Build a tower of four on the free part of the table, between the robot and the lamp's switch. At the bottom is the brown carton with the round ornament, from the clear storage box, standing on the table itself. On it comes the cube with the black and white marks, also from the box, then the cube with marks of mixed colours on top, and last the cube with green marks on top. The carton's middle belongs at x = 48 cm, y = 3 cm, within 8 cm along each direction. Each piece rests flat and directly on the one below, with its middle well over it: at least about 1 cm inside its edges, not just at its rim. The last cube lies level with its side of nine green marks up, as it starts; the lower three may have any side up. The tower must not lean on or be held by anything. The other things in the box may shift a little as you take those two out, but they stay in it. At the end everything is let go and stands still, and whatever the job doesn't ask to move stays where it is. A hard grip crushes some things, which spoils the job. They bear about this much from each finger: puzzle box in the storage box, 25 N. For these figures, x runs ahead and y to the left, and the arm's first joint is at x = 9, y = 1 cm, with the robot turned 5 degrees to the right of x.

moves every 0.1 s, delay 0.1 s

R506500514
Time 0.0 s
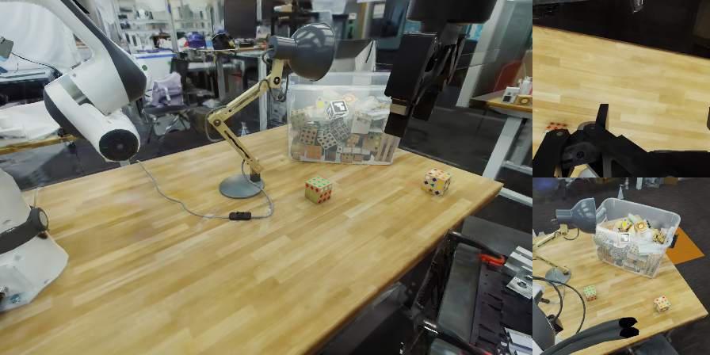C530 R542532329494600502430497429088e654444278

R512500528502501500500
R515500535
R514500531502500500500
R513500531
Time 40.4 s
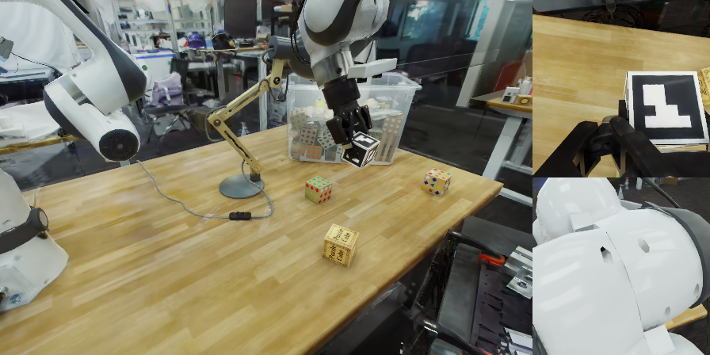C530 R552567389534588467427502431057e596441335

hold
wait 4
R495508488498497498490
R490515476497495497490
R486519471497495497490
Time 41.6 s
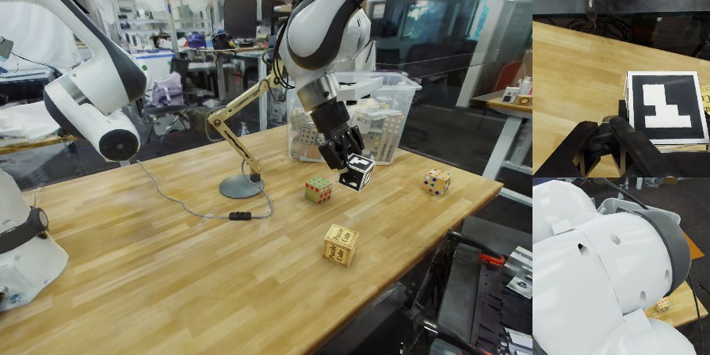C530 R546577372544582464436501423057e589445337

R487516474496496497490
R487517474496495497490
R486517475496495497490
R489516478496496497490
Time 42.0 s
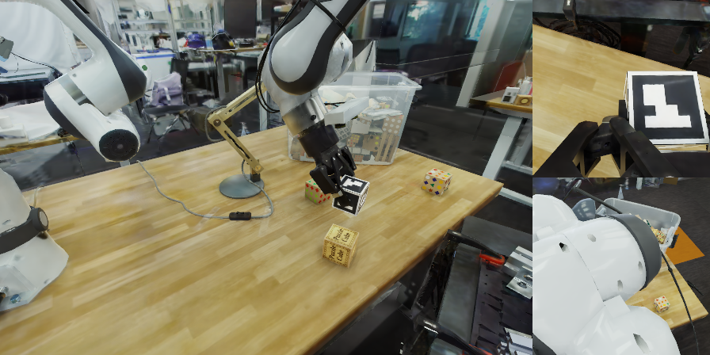C530 R541584361550578463442499418057e583449339

R491514482497497498490
R492511486498498498490
R495505493
R497507498
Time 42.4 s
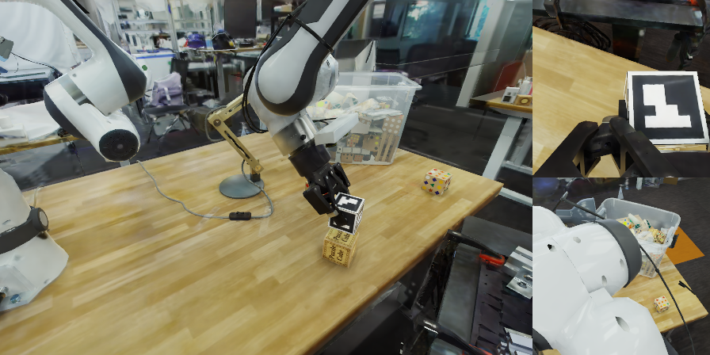C530 R538588355554576463445498417057e578453340

R500510500
R499513499
R498511499
R498507500
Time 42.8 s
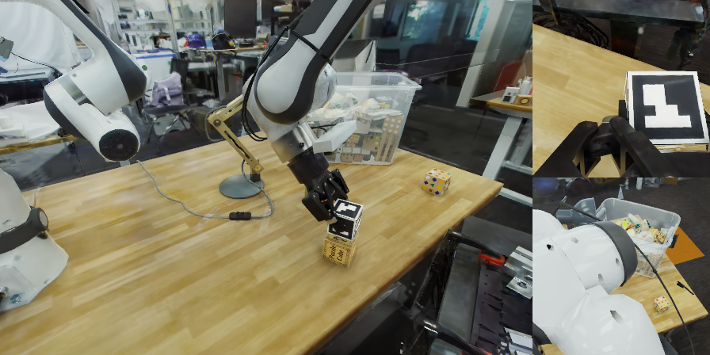C530 R538592355554575462445498417057e577454342

R499504500
R499506500
R499508500
R499508500
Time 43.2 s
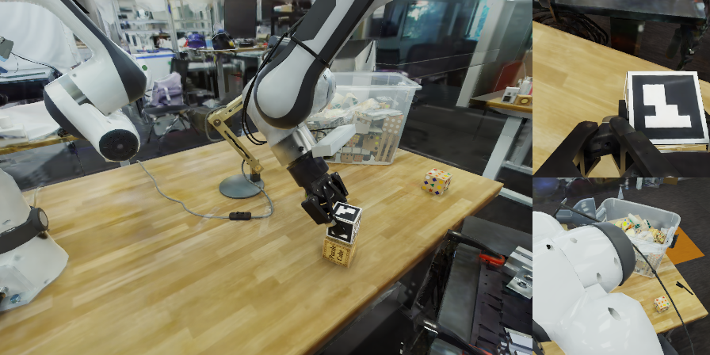C530 R538594355554575462445498417057e576455342

R499505500
hold
hold
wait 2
R500501500500500500532
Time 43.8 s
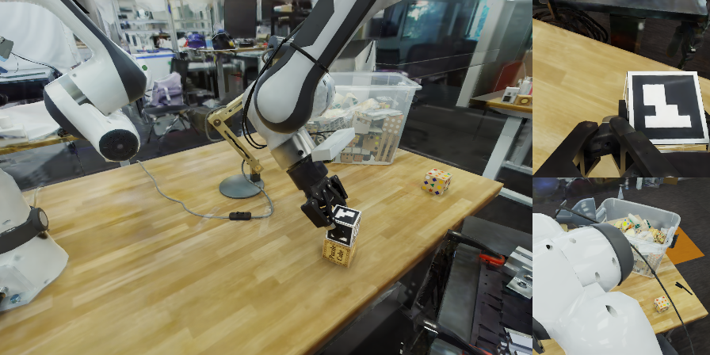C530 R538595355554575463445498417057e575456343

R500500500500500500532
R500499500500500500532
R500498500500500500525
R500477500500500500516
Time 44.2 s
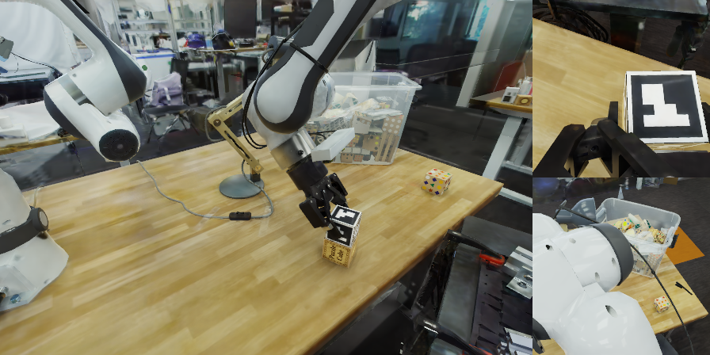C530 R538595355554576463445498417080e577454341

R500456500499500500508
R511450507501501502500
R524463514503502504500
R533490519503503505500
